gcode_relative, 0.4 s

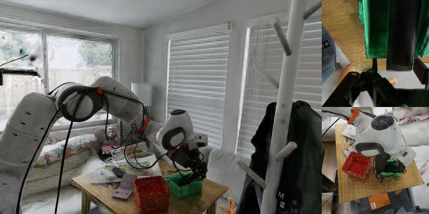R 745 -104 68, 43 -5 -90, 14 99 1, 58. Camera -9 -703 519, 63 76 -14, 77 -63 4

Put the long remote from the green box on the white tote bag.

G91 G1 X0.4 Y0.1 Z-0.3 A-0.2 B0.1 C-0.2 S0.3
